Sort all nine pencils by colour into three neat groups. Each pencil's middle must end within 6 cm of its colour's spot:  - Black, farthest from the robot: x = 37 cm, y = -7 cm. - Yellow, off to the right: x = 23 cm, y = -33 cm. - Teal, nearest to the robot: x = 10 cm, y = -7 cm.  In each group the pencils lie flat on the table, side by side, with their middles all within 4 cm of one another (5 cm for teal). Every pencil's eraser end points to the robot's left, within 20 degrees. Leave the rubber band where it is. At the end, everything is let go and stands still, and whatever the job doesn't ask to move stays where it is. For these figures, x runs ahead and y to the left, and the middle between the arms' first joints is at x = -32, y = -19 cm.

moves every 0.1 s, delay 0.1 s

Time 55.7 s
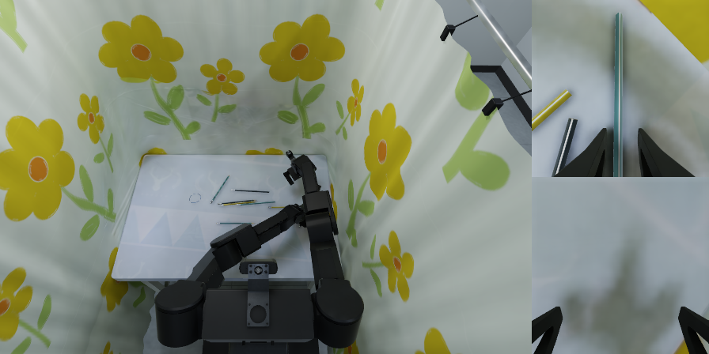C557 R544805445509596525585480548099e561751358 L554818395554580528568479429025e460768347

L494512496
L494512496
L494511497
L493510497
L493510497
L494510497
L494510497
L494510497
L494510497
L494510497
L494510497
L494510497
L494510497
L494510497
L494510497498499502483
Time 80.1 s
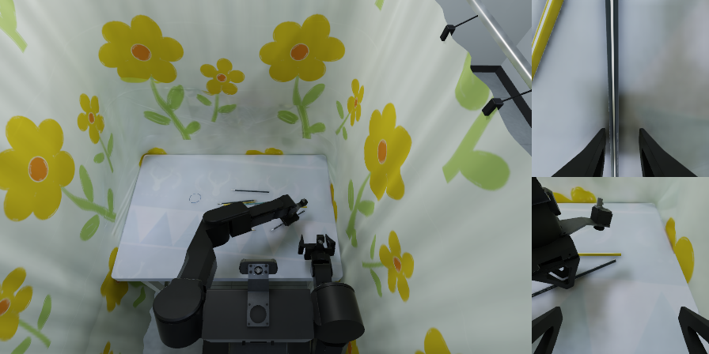C557 R553795365499536593600501501099e559793244 L527818390506600498553495416027e455746361

R499499494 L501491511
R499500496 L501490510
R499499497 L502489509
R499499497 L502489509
R500500497 L502489509
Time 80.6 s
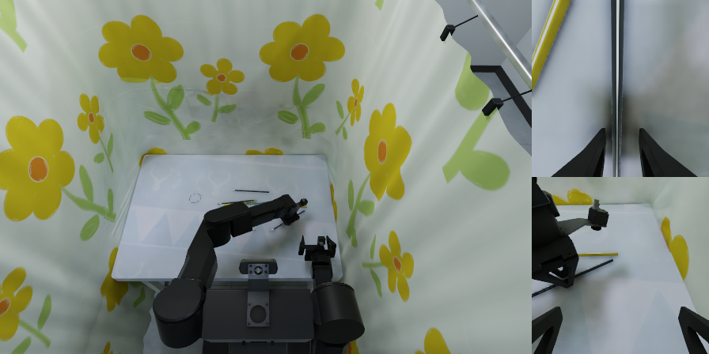C557 R554795364500535594600501499099e559792243 L527819391506600499554496416027e456746361

L502489508
L502491506
L502496502
L502498500
L502498500
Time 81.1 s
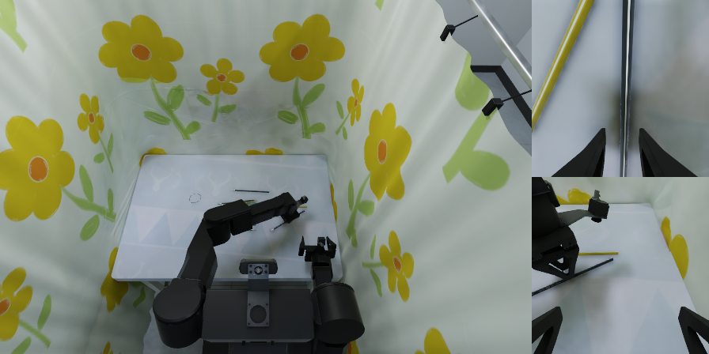C557 R554795363500535594600501499099e559792242 L527817393506600501554497416027e456744362

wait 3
L500503500501502500500
L500507499502504500500
L499509499502502500500
L497511499
L496512497
L495513496
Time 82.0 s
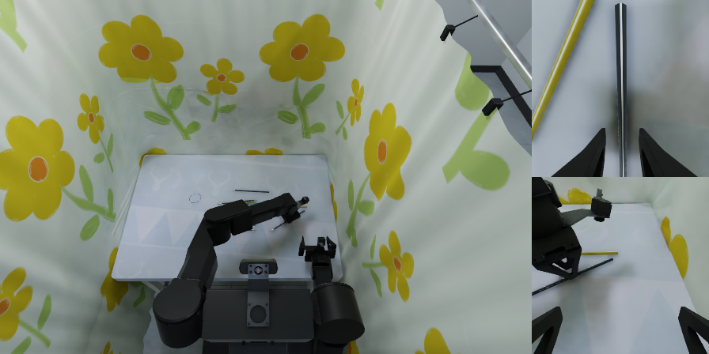C557 R554795363500535594600501499099e559792242 L529817393509600503551498414027e456744362

L495514494e501502499
L495515493e500502499
L494511495
L495507498
L495507498
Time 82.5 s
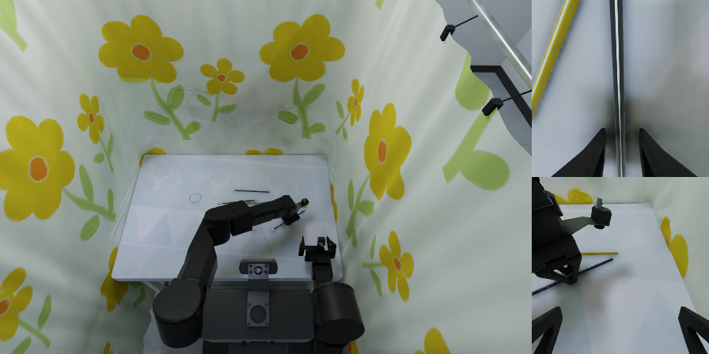C557 R554795363500535594600501499099e559792242 L528820392508600503551499414027e457744362

L495507498
L495507498
L496505498
L497505498
L497505498
L498505498
L498505498
L498505498
L497505498
L497505498
L497505498
L497505498
L498505498500500501481
L497505498500500501481
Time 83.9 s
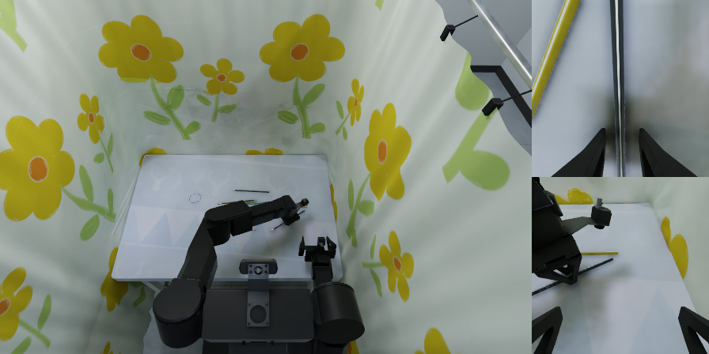C557 R554795363500535594600501499099e559792242 L528820393508600504551499414022e457744362

L499506495499501501481
L499504494499501500493
L500495496499501501494
L501487498499501501494
L493478508502503501494
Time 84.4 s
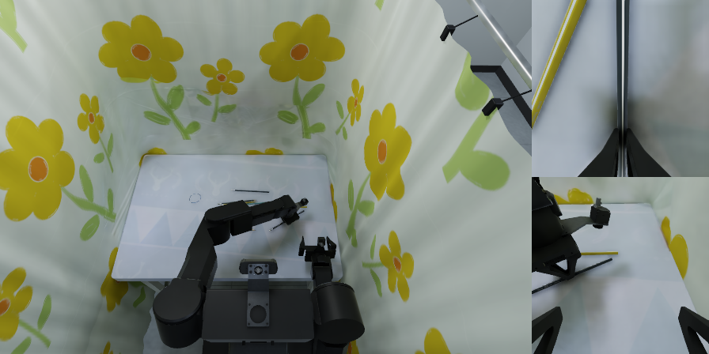C557 R554795363500535594600501499099e559792242 L528819392506600504551500414006e456743362

L485470518504505501494
L473472530507506502494
L469479532508506502494
L470487527507506503494
L472489526507506503494e484480506
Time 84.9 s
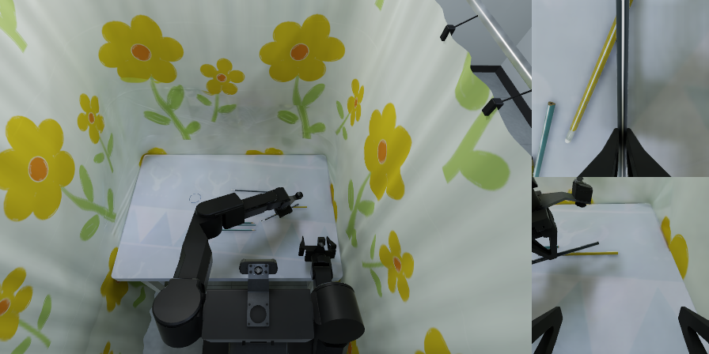C557 R554795363500535594600501499099e559792242 L518812400504600509543507410006e449737365

L472488529508507503494e486480506
L469488532508506503494
L467491531507505503494
L465493531507505503494
L466491533507505503494
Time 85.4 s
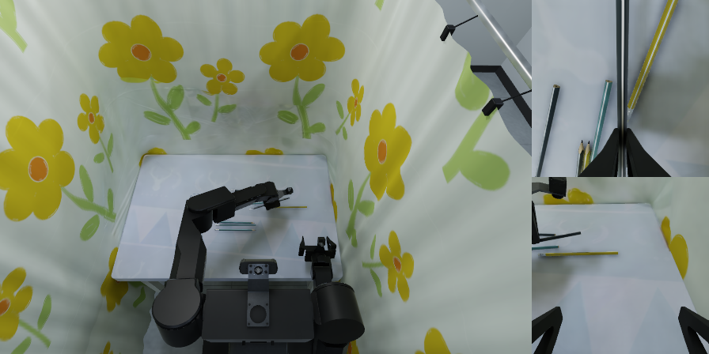C557 R554795363500535594600501499099e559792242 L506810411503598520529518406006e442731367

L466491533507504503494
L467491533508504502494
L466493531508505502494
L464494531507504503494
L465493532507504502494
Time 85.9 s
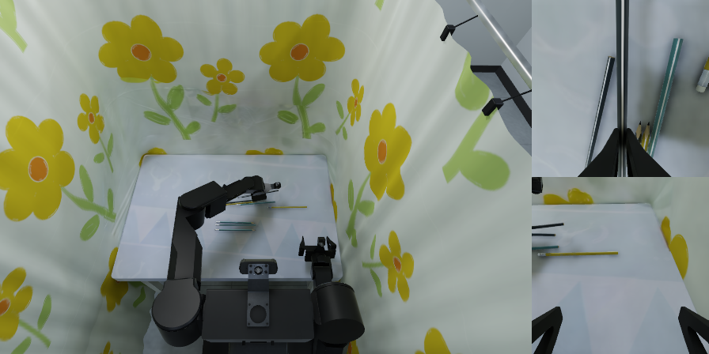C557 R554795363500535594600501499099e559792242 L492810424504595530517529406006e437726367

L467492531507504502494
L465494531507504502494
L465495531507504502494e494497500
L471495525506502502494e495499500
L475498522505500499494
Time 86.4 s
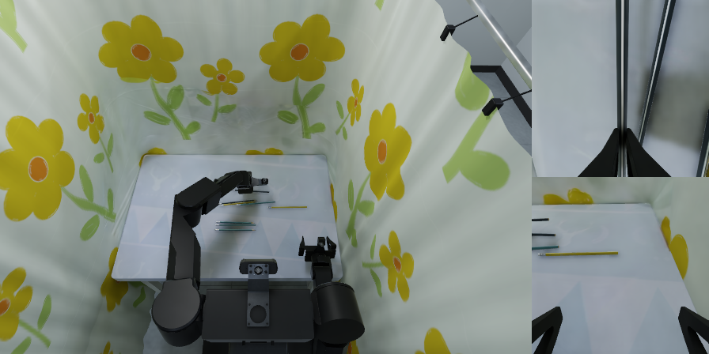C557 R554795363500535594600501499099e559792242 L478810437505592540505540408006e435724368

L477501520505503500494
L479501516504502502494
L483503513504501502494
L488505511504502500494
L489506509503501501494
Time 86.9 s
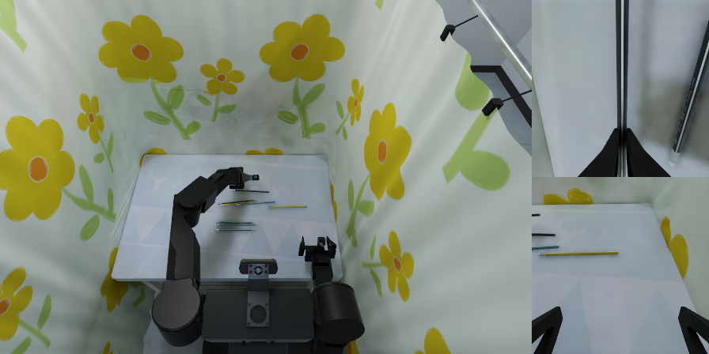C557 R554795363500535594600501499099e559792242 L470811445509588547501547412006e435724367

L493508504
L500510500501500500494
L503511499502501500494
L502511498
L501511498501501500494
